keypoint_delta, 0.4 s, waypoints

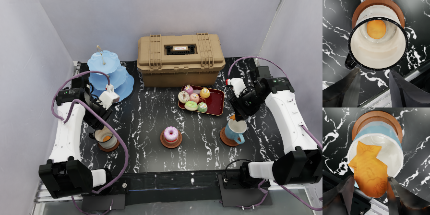R 315 743 406, -25 94 23, 77 5 64, 36. L -279 750 376, 20 95 24, 74 1 -67, 32. Camera 934, -2 86 52, 100 2 0

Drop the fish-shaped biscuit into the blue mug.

R500491481533510507514504485 L500500500497500503503500497
